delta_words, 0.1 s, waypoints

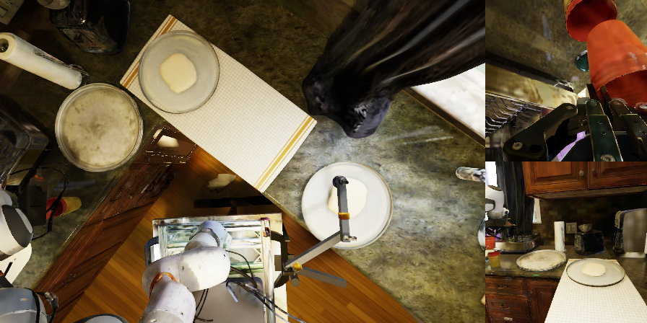R -778 672 -142, -55 82 -17, 8 -15 -99, 4. Camera 900, -7 100 1, 100 7 0

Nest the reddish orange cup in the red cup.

R left 10 down 20 away 1 tipaway 0 close 4
